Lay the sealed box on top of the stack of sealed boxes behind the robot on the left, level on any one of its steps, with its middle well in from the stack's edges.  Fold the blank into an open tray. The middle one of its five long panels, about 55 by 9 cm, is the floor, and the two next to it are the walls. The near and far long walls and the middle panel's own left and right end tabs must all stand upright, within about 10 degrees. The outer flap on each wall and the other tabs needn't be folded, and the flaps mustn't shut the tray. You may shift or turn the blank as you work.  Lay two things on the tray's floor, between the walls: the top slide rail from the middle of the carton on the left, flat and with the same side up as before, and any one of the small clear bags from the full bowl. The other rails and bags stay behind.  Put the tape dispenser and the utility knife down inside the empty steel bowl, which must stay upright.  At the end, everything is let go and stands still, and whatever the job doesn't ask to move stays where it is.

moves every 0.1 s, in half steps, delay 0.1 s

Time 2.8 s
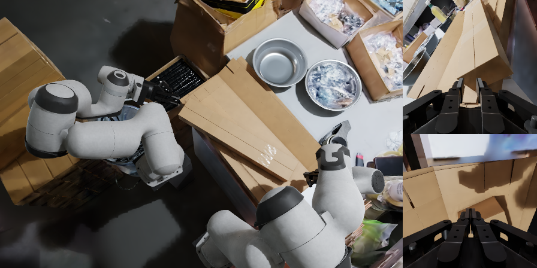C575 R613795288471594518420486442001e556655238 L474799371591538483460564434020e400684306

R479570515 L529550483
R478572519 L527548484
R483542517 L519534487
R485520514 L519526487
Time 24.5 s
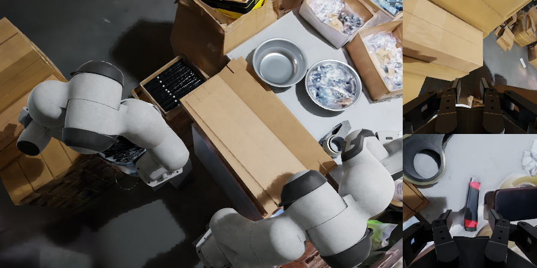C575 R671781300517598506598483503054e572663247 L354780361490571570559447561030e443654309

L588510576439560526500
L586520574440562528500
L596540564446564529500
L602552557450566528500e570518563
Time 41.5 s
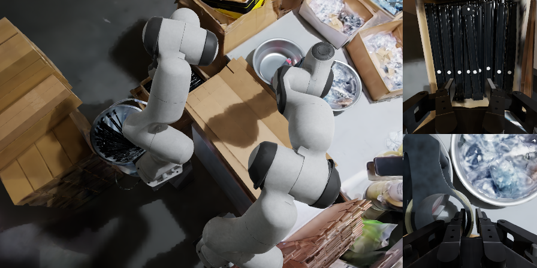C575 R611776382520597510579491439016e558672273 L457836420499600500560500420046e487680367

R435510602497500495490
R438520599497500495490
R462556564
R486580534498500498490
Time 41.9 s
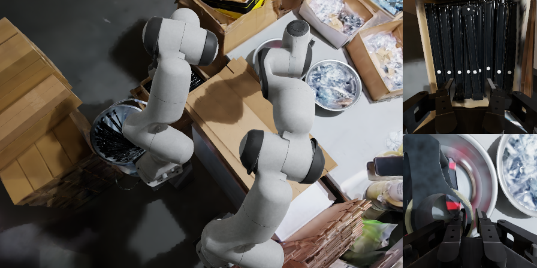C575 R596780402522597508579487440016e555683285 L457836420499600500560500420046e487680367

R507570505
R507538505
R501514504
R502518502
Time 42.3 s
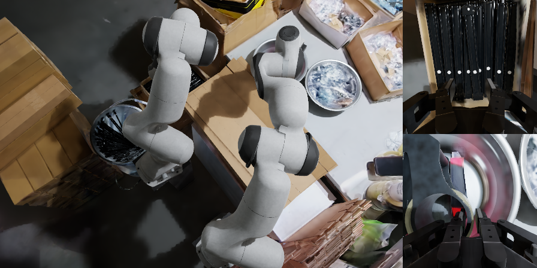C575 R595792405522597508579487440016e556691291 L457836420499600500560500420046e487680367

R504518501500500498518
R504506501500500498518
R504494501500502498518
R502496498500502498510
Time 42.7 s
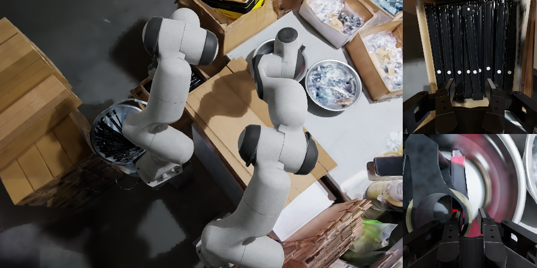C575 R595795405523597508579486441028e556692291 L457836420499600500560500420046e487680367

hold
hold
hold
hold
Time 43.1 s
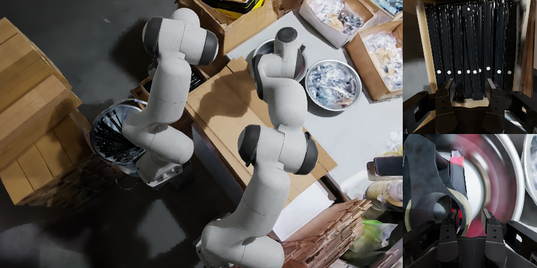C575 R595795405523597508579486440034e556692291 L457836420499600500560500420046e487680367

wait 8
R492472497
R485442495
R493402481
R506388468500502500500
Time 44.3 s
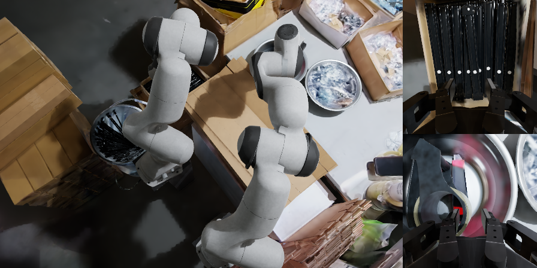C575 R594786405524597509579486440034e555688289 L457836420499600500560500420046e487680367

R557432451504506503509
R596478440508508503509
R623514434510508502512
R617510437512508500506
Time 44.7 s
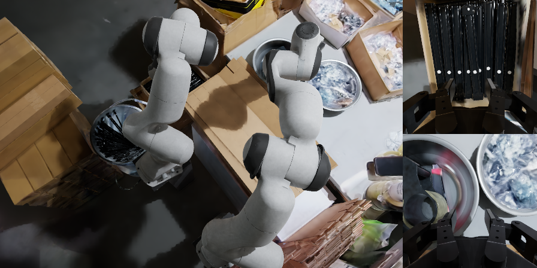C575 R609774394524596511575488435044e558678280 L457836420499600500560500420046e487680367

R604498441510508502510
R608498442510508502506
R614504441508508501510
R612504441510508502506
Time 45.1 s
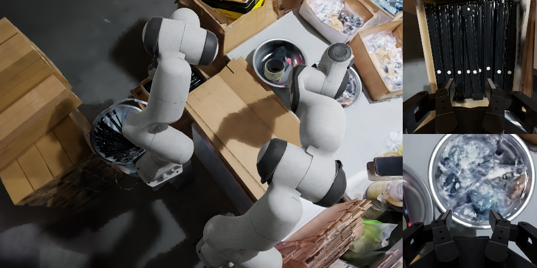C575 R633774381525596516571493430055e565675273 L457836420499600500560500420046e487680367

R607502444510508502512
R609500444510508502507
R587502456506506501509
R566504471506502501500
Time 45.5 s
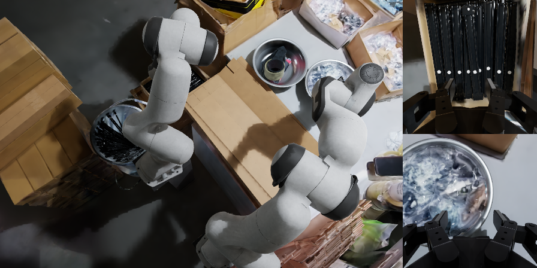C575 R656774368526594520566498425067e573675268 L457836420499600500560500420046e487680367

R525502494
R508502501
R497500508
R499500504
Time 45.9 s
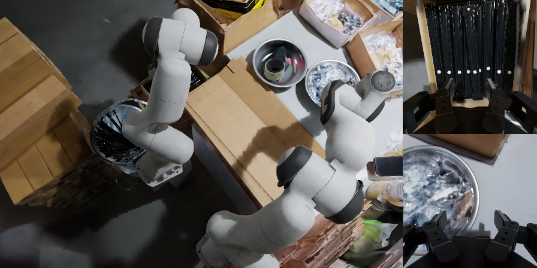C575 R662775366526594522566500425070e576676267 L457836420499600500560500420046e487680367

hold
hold
hold
hold
hold
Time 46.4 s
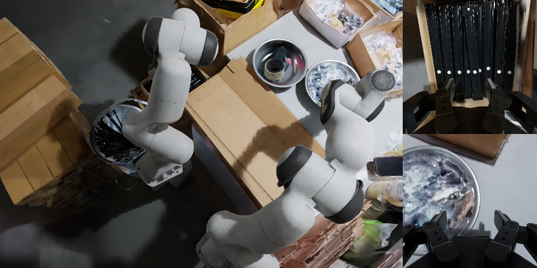C575 R662775366526594522566500424070e576677267 L457836420499600500560500420046e487680367

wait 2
R510526510
R521550520
R535584533500502500500
R540596538
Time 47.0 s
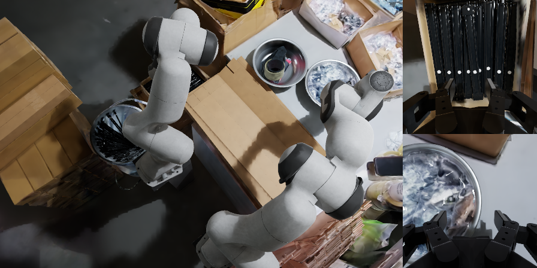C575 R664782368525594522565500424070e579681270 L457836420499600500560500420046e487680367

R530576528
R519554518
R507522505
R504512503
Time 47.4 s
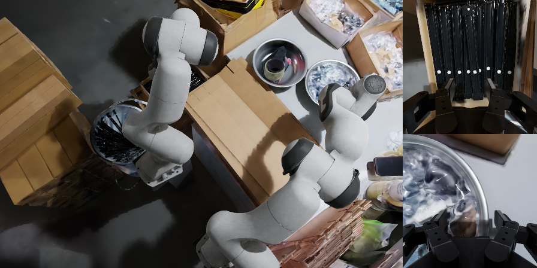C575 R669797373525594522565500424070e584694276 L457836420499600500560500420046e487680367

R502510500
R502510500
R502506500
hold
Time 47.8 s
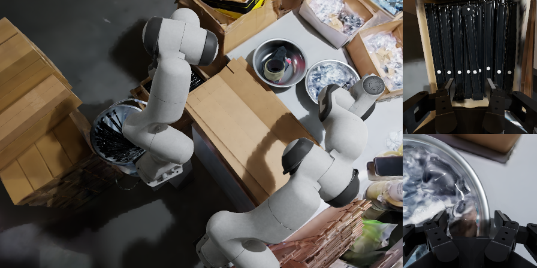C575 R669799373525594522565500424070e585695277 L457836420499600500560500420046e487680367

hold
hold
R500500500500502498493
R498496500500500498493
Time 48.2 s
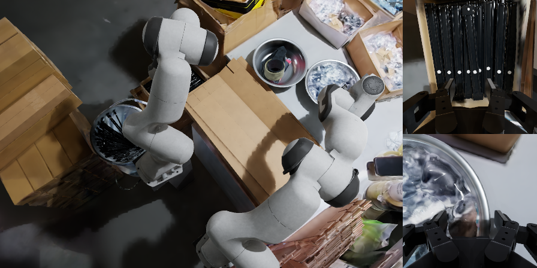C575 R669799373526594522565500424069e585695277 L457836420499600500560500420046e487680367

R498496500500500500492
R499496496
R499494494
R501492494
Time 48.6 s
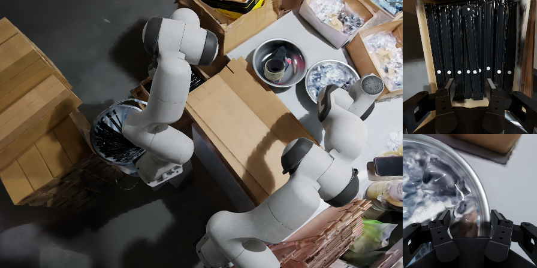C575 R669799373526594522565499424060e585695277 L457836420499600500560500420046e487680367

R501488494500500500495
R499484496500500502495
R499482494500500502495
R501482492
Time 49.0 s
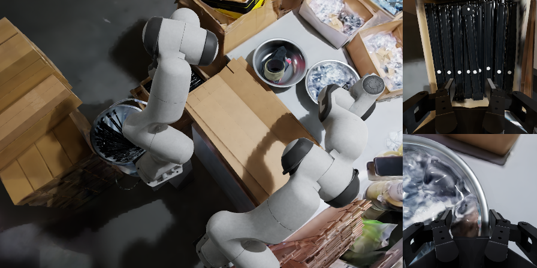C575 R670797373526594521565499424055e584694276 L457836420499600500560500420046e487680367

R501484494
R499486494
R499484494500500500495
R499482494500500502495
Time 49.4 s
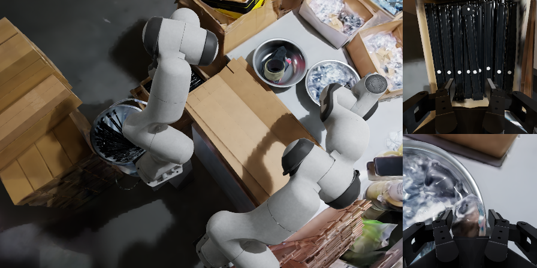C575 R670794372526594521564499424052e584693276 L457836420499600500560500420046e487680367

R499482494500500502492
R501484496500500502495
R501484496500498500492
R498482498500498500495
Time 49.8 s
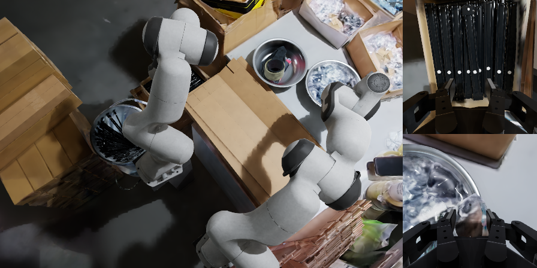C575 R670792372526594521564499424042e584691275 L457836420499600500560500420046e487680367

R498486498500500502460
R499494496500500502462
R498500498500500502466
R500500498502500500466
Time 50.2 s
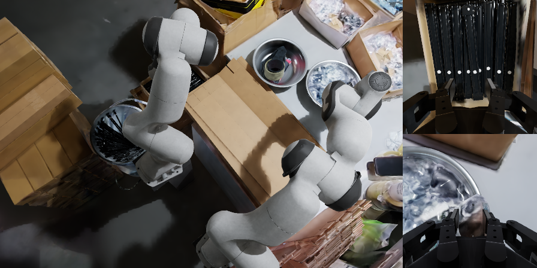C575 R670790372526594521565499424034e583690274 L457836420499600500560500420046e487680367

R500500498502500500466
hold
R498498498
R498498498
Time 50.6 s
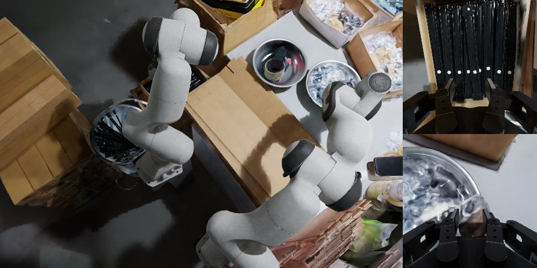C575 R670790372526594522565500424034e583690274 L457836420499600500560500420046e487680367

hold
hold
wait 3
R500468500
R500436500
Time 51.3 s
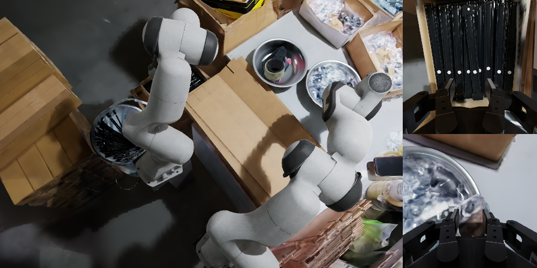C575 R670789372526594522565500424034e583689274 L457836420499600500560500420046e487680367

R475412481498518502490
R448414462498534502490
R413464440498554498490
R396506425498568498490
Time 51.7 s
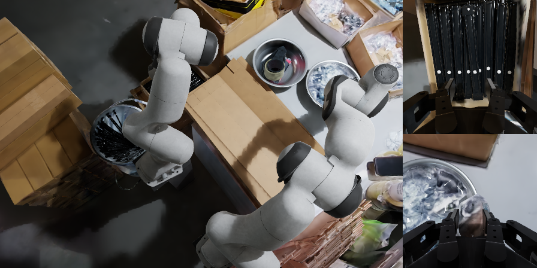C575 R663773367528594517550501413034e575678269 L457836420499600500560500420046e487680367

R391534418499572496490
R396524423501572496490
R396514421499572496490
R395518418498572498490
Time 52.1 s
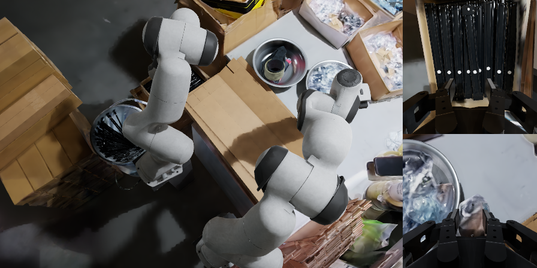C575 R641778350533595500499500400034e560666265 L457836420499600500560500420046e487680367

R394520422498572498490
R396518421498570498490
R398520421498566498490
R397526425501564496490
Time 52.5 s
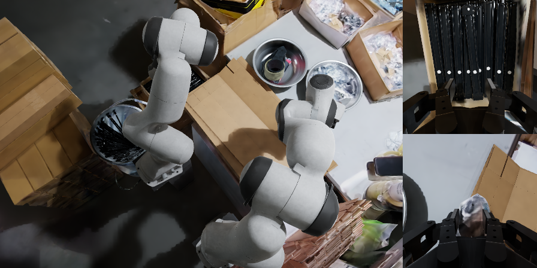C575 R618783333528594482448499415033e551660258 L457836420499600500560500420046e487680367

R407552427500546498490
R416570432500528500490
R433578443502512498490
R445574454
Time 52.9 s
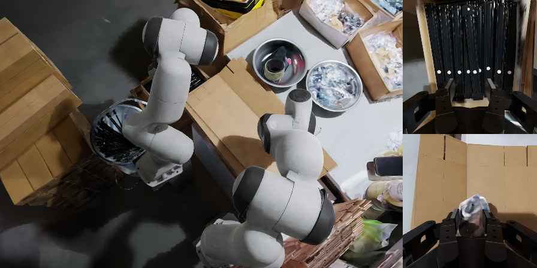C575 R599794318521594473425498434033e547657254 L457836420499600500560500420046e487680367

R470550474
R488534488
R503518505
R503518505
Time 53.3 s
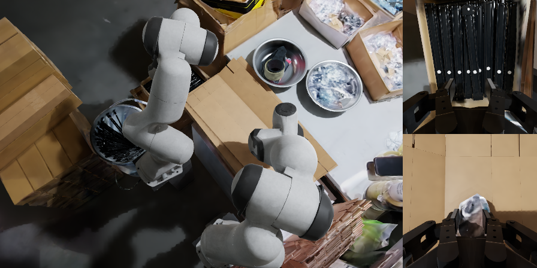C575 R592804312522594474425499434033e547658255 L457836420499600500560500420046e487680367

R505512505500500498523
R505504505500500498523
R505498505500500498523
R504500503500500498516
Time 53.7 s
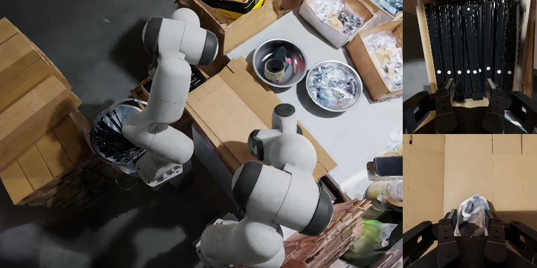C575 R592806312522594474425499434045e547659257 L457836420499600500560500420046e487680367

R504500503500500500507
R504500503
hold
hold
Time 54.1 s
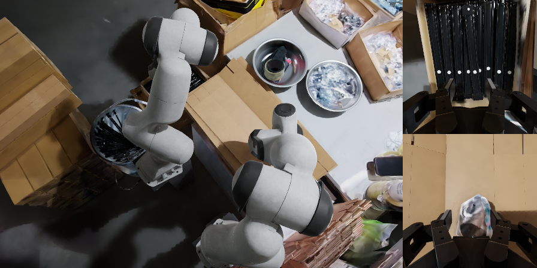C575 R593806312522594474425500434056e547659257 L457836420499600500560500420046e487680367

hold
hold
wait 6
R495478505
R490456512
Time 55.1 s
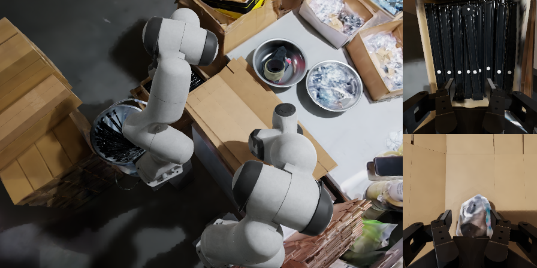C575 R593806313522594474425499434056e547659257 L457836420499600500560500420046e487680367

R496432536503502509500
R507430554503502517500
R537456578505504529500
R553482589506504538500
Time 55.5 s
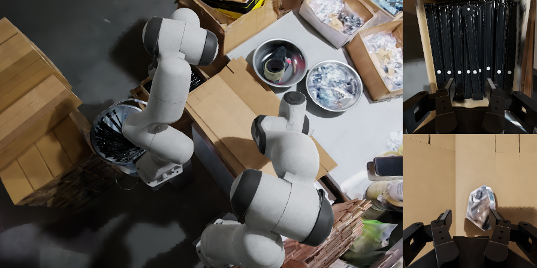C575 R593793321514596476425495434056e547658254 L457836420499600500560500420046e487680367

R561500594507504540495
R555494591508504538495
R536486571507502530500
R529488552504502523500
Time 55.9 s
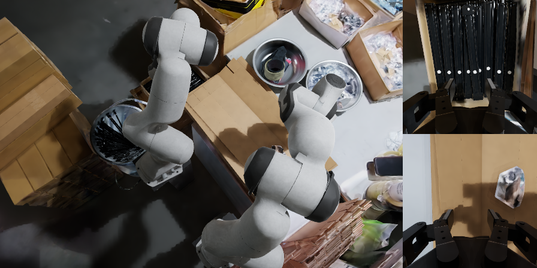C575 R605791341485597483427477436051e556666267 L457836420499600500560500420046e487680367

R514498523500502510500
R505500507
hold
R501496496
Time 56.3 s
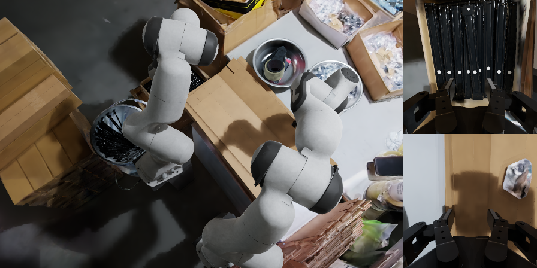C575 R607791345480596483428473436051e560670270 L457836420499600500560500420046e487680367

R503498496
R503498496
hold
hold
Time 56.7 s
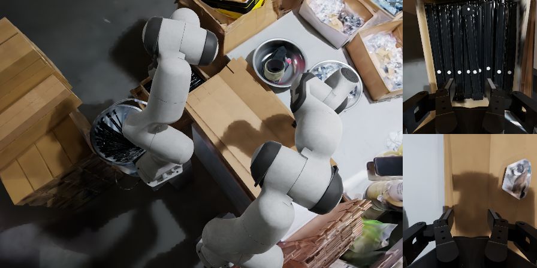C575 R607791344480596483428474436051e559670270 L457836420499600500560500420046e487680367

hold
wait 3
L506526501500496500500
L510554502500492500500
L516598503500488500500
